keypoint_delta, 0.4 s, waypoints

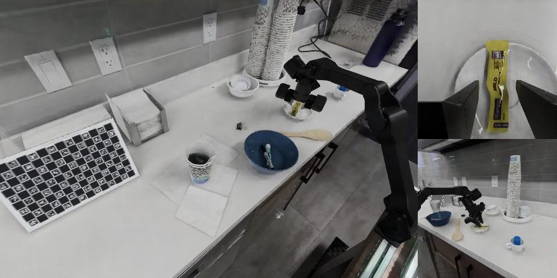R 393 540 719, 22 88 41, 85 2 -52, 39. Camera 575, 1 73 69, 100 -2 0

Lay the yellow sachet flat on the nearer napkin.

R502510505511500492490499504
